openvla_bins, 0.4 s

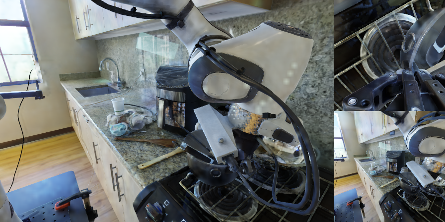R 165 154 452, -3 80 60, -15 -60 78, 4. Camera 443, -1 -94 -34

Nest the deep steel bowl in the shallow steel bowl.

150 71 122 126 157 140 0
